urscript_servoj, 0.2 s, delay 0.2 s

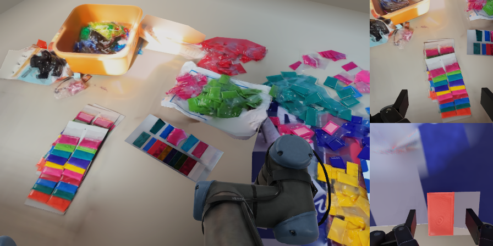R joints -70 -112 -115 -43 90 95, 537 -249 18, 0 0 -100, -97 -25 0, 62. L joints -45 -53 -110 -83 71 41, 373 373 437, 50 3 -87, 0 -100 -4, 88. Camera 196 -186 770, 55 27 -79, 44 -90 0
servoj([-1.2164, -1.9552, -2.0133, -0.7449, 1.5697, 1.6631]) # right
rq_move(73) # right
servoj([-0.7843, -0.9174, -1.9281, -1.4568, 1.2320, 0.7184]) # left
rq_move(0) # left

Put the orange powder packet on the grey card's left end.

servoj([-1.2163, -1.9572, -2.0138, -0.7433, 1.5696, 1.6633]) # right
rq_move(192) # right
